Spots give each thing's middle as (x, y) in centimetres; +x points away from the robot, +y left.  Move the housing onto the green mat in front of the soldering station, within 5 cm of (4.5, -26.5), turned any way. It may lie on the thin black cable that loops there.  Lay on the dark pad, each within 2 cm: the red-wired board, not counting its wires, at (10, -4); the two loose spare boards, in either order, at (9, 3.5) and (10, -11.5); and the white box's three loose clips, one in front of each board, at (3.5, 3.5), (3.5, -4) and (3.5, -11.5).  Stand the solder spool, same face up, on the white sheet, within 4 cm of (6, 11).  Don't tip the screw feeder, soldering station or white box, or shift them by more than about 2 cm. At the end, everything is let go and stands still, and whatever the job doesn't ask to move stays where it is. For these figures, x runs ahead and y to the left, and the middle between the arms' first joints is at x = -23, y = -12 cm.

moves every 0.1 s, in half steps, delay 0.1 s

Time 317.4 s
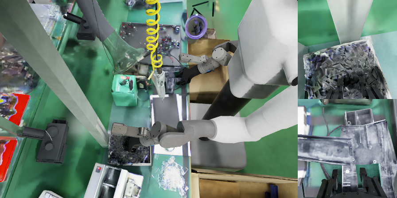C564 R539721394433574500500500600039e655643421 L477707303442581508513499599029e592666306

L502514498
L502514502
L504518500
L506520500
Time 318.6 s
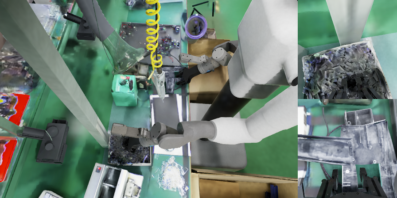C564 R539721394433574500500500600039e655643421 L476708302441580508514500599007e593666306

L500504500500500500493
L502502500500500500494
L502492500500500500494
L502482500
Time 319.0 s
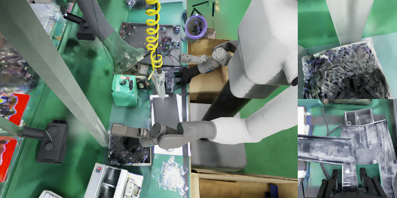C564 R539721394433574500500500600039e655643421 L477708302441580508514500599007e593666305

L498468500e494500476
L496460500e492500473
L496470498
L496486502
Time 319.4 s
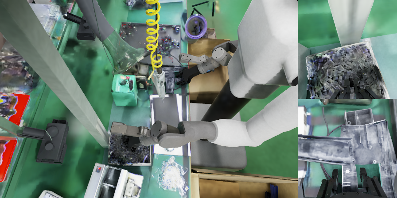C564 R539721394433574500500500600039e655643421 L477703302441580508514500599007e592666302

L498496502
L498496500
L498496500
L498496500
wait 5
R500478500 L521496518500510502494
R500454502 L543494535502520506494
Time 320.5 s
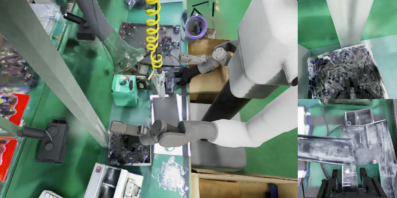C564 R539720394433574500500500600039e655642421 L477702303440580509515500599007e593666301

R503446508 L557498540503528510494
R503448514 L561500538503530512494
R502464532e506490530 L559500536503532514494
R500476548500500498500e503490536 L557502534505532514494
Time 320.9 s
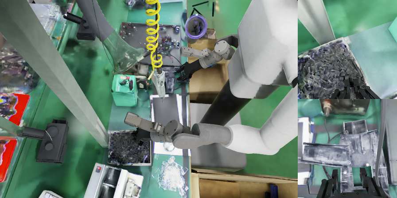C564 R539709397433574499500501600039e657640423 L488700312436573526537500593007e607665294

R498488560 L555504532505532514494
R498494558502500498500 L554504528507532512494
R500500558 L557506532507530510494
R500500558 L559506532507528510494
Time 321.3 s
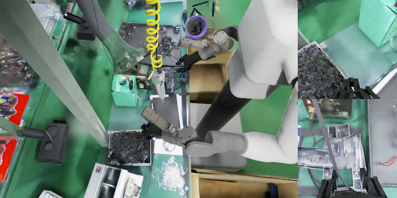C564 R538708408433574500500500600039e658638429 L498699320437564544558500582007e618661287

R500502560500502498500 L559510538506524506493
R500500560 L559514536502518504493
R500500560502500496500 L557514542500512500493
R500500560 L557518542498508496493e538480495
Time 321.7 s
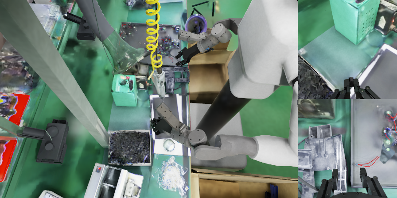C564 R538708419434575500500500600039e658636434 L509701328442561554569501573008e627657285

R498502558501502492500 L553520544500506498493e536482499
R502506558501504488500 L556522546500506498493
R498506558501504482500 L554524546500506498493
R498508560500504478500 L550522550502508500493
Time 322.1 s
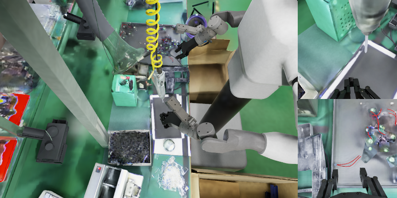C564 R539710430442581501502500600039e655638437 L519704337445561556572501570008e633654285

R494502559500504476500 L546524553500514498493
R494502557500506472500 L546526555498518496493
R492498555498508472500 L538522557493524492493
R490496555498510474500 L533518560487528489493
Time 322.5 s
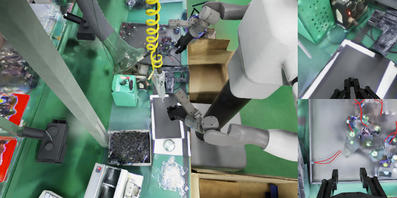C564 R539711440457590502505501600039e647642442 L526708347452563561578500562007e634653285

R492496557500508474500 L520514559483528489494
R500500560502508468500e416450639 L516514559481528491493
R501500546502504476500e436452605 L509508535488518495493
R497500546502506478500e439468573 L504514528490514497494
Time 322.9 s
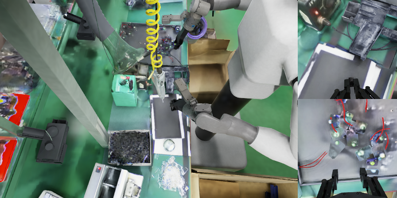C564 R539711447472596501511502599039e636641458 L531711357468573560588500547007e624658282

R497502542503506480500 L506528522488514495494
R496504530499504484500 L506526526490514495494
R495502518499502492500e469470538 L503516514494508496494
R499508516502502494500e471464540 L500512506
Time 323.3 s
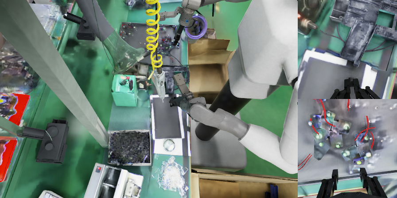C564 R538711455485599502516500599039e626636468 L532715362476578558592500538007e616660282

R501512512499502492500 L500514500
R501514510497502492500 L500514500
R499512510500502494500e474472526 L500512502
R500510506e472464532 L502512502
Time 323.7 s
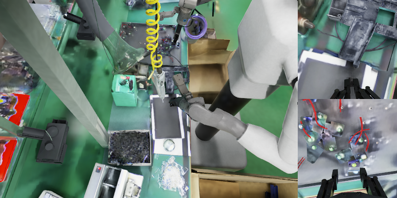C564 R538714457489599502518500598039e622632473 L532717362476578557593500538007e615661282

R501508510500500494500 L502512502498502500494
R502510506498500494500 L502510502
R501510508500500496500e477476520 L500508500
R500506502e481474519 L500506500500500500516
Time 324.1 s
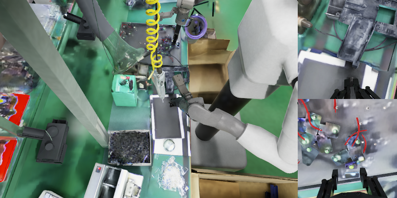C564 R538716458492600501519500598039e618628476 L533719363477579557593500537007e615661282

R500500504 L500504500500500500515
L500502500500500500513
hold
hold
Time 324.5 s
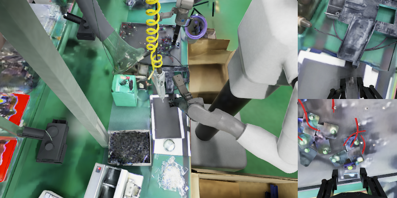C564 R538716459493600502519499598039e616625479 L533719363477579557593500537022e615661282

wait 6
R504500502500496500500
R510500503500492500500
R511500507500492498500e490460521
R510504505500492498500e482458523
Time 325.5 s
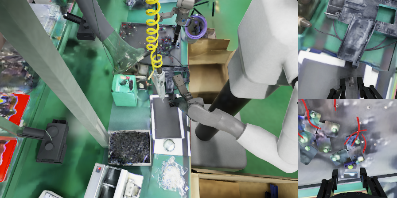C564 R539716458493600500515501599039e616623480 L533719363477579557593500537022e615661283

R505508512504494500500
R504510506
R502510502e488486507
R500512502e485484509
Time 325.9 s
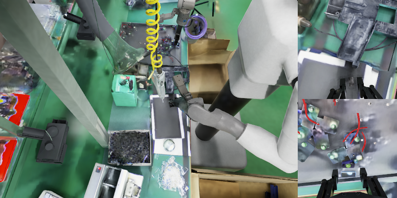C564 R540718459493600501513500599039e614619482 L533719363477579557593500537022e615661283

R500510506
R498508504
R498510502
R498510502
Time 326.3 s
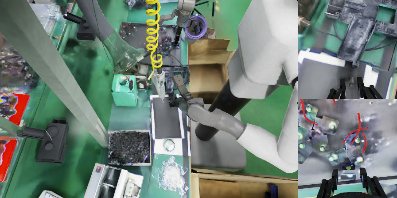C564 R540719460493600501513500599039e613617483 L533719363477579557593500537022e615661283

R500510500e488492505
R498510502e486490505
R498510506
R498510504
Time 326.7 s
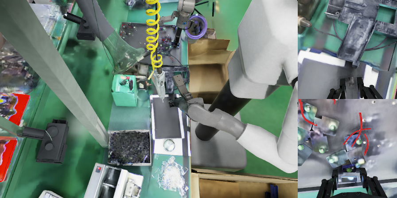C564 R540722460493600501512500599039e611617483 L533719363477579557593500537022e615661283

R498510500
R498512500
R500500500
R500500500500500500500
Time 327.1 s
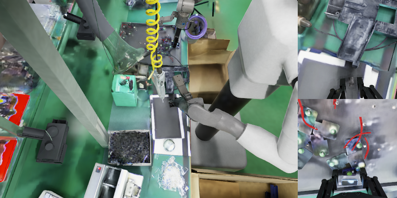C564 R540722459492600501513500599039e611618483 L533719363477579557593500537022e615661283

hold
hold
R498500502500500500489
R498500502500500500489
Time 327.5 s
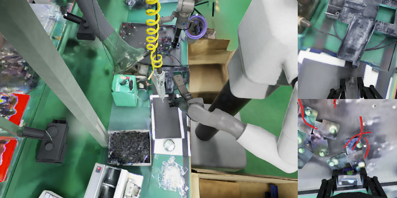C564 R539722459492600501513500599037e611618483 L533719363477579557593500537022e615661283

R498500502500500500464
R500502500500500500470
R500502500500500500476
R500500500500500500476e494492502
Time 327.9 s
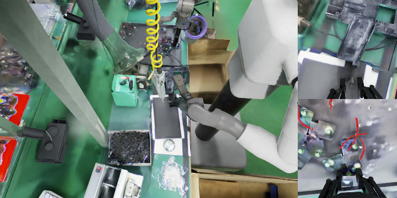C564 R539722459492600501513500599025e611617483 L533719363477579557593500537022e615661283

R508500497500500500476e496484506
R518498497
R521500488
R519500483
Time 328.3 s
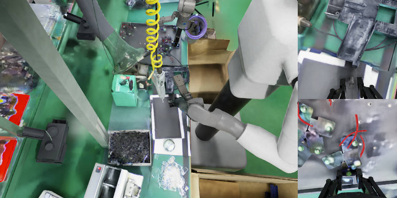C564 R541722458492600501513500599025e611615484 L533719363477579557593500537022e615661283

R509490487
R504482494
R496470498
R494462496
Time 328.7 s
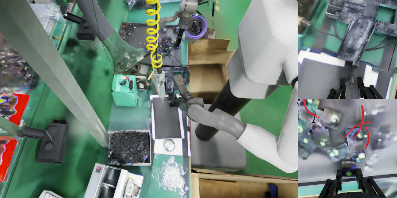C564 R543719456492600500513501599025e611612485 L533719363477579557593500537022e615661283

R494474500
R496490502
hold
hold
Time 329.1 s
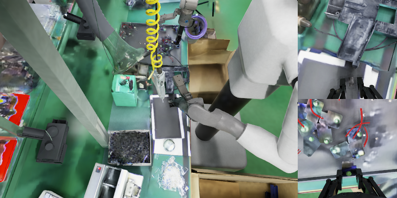C564 R542715456492600501512500599025e610610485 L533719363477579557593500537022e615661282

hold
R494494472500496504490 L500480496502498500500
R488490445501490508490 L500458494
R484488425499486510490 L495454480508488503506
R482486425499484512490 L489462465513480507506
R482486425499482514490 L495480454513476507500
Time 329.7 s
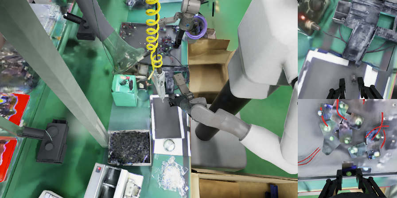C564 R539713447486599501505500600025e611614484 L531713360472576559591500542025e619659282

R484486425499480516490 L493488454515476507500
R484488423497478518490 L493492454514474505500
R484488425497478518490 L488494453511472507500
R486488423495478516490 L487490455511472507500
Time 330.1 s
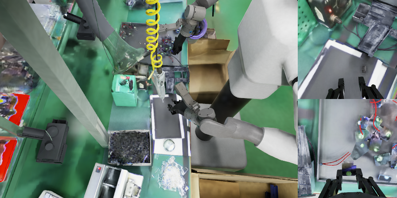C564 R535710431473596498489499599025e611621481 L529709350455567559580501560027e632654284

R486486423495476516490 L485486455510472505500
R486488425495476516490 L476482454506476506500
R486490425493474515490 L475478456504482506500
R486490425493476513490 L471478456504486504500
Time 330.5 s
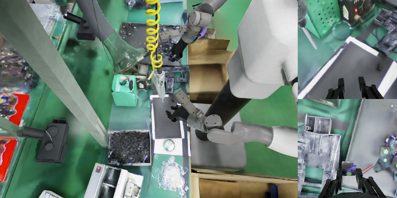C564 R532708418463592491474499597025e611625479 L525707342444563555570500571027e639651288

R485490427495476512490e495534480 L469480458504488504500
R484490423493478513490 L465480458502486502500
R486490425493480511490 L463480459500486500500e485508491
R485492427495482508490 L459480459498482500500e481512493
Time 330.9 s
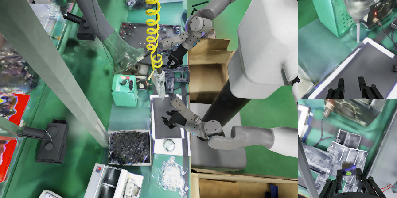C564 R527706402456587480458500591025e608633475 L518703333438561549562499579027e638652290

R481494429496484506490 L459484457496480498500
R479496429496490504490 L459484463496476496500
R477496430498494504490 L457482463496474494500
R477500430 L459482467498474494500
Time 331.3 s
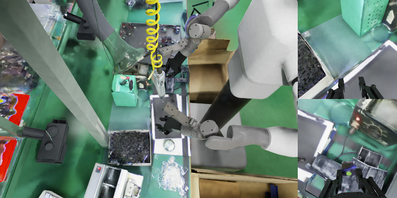C564 R523704388454585475451499587025e603641467 L511702324434566536548500588027e634655292

R477502430 L459484465498472494500e467522518
R481508429e458538449 L461488467497472492500e463522517
R485514429e454532451 L462488473497474492500
R487524431500494500490 L460488475500474494500
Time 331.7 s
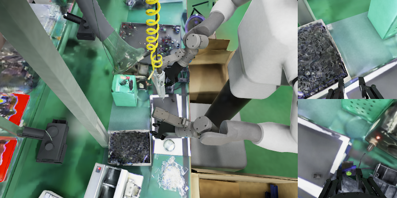C564 R519706375454585475451499587025e597650457 L504700316432571520529500596027e628659297

R493530434498492500490 L462492477499474492500
R499522462 L475494484500484496500
R502526474500496500490 L477496488500486498500e470510504
R500534478500496500490e476498496 L479502482500484494500e468510502
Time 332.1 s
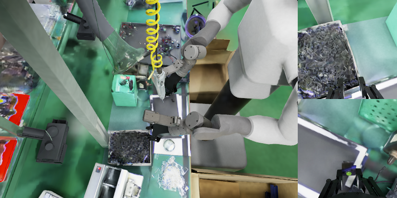C564 R518711366454585473448499585025e592653452 L499700311433574510514500599027e620662304

R504536478500494498490e476496496 L477500488500486494500
R501524488 L481496493500490498500
R499518492 L485504493500492498500
R502516494 L485508491500492498500e480506497
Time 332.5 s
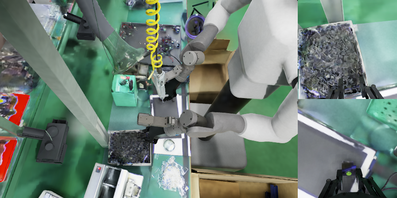C564 R519716363456585472446500584025e589653451 L496701309435576504506500600027e616664306

R502514498 L485508493500492498500e479506492
R502512498 L488506495500496498500
R500510498 L488506499500496498500
R500510498 L488506495
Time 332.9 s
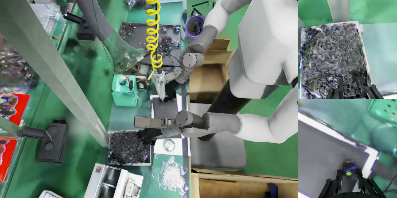C564 R519718363456585472446500584025e589653450 L494703307436577500501500600027e613664306

R500510498 L490506497502496498500
R502510498 L490504495502496498500
R502506498500500500515 L492500499e489502487
R502502498500500500515e492496505 L496498500e495502482
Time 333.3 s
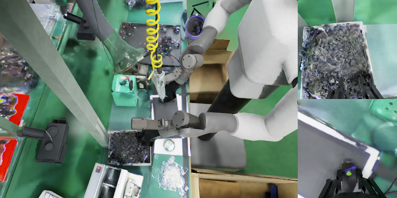C564 R519720363456585472446500584025e589653450 L492704307437578500498499600027e611665307

R502502498500498500513e492496505
hold
hold
hold
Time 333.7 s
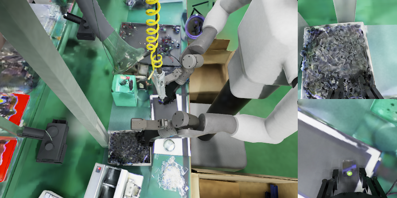C564 R519720362455585471445500584038e588652451 L492704306437578499498500600027e610665305

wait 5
L500506500
L498512500
L500512500
L502512502
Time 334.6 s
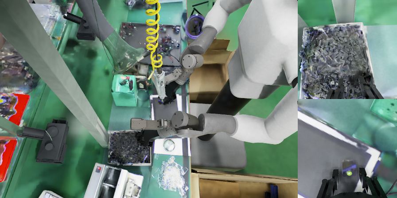C564 R519720362456585471445500584038e588652451 L491704307437577499499500600027e610665304

L500514502e500500476
L502514500e500500470
L504512496
L502512500
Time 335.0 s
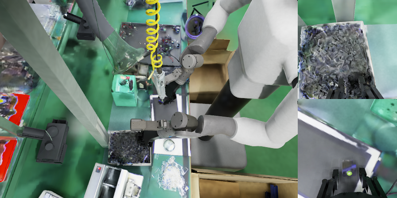C564 R519720362456585471445500584038e588652451 L491706307437577500499500600027e610665301

L502514500
L502514500e500498476
L504514500e500498472
L504514496
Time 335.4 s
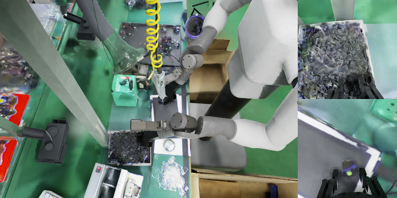C564 R519720362456585471445500584038e588652451 L491708307436577500499499600027e610665299

L506518500
L506520500
L500500500500500500500
L500500500
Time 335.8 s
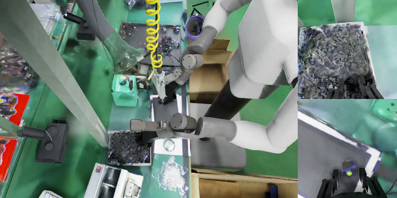C564 R519720362456585471445500584038e588652451 L490708307435576500499499600027e610665297

hold
hold
L500504500500500500487
L500506500500500500487
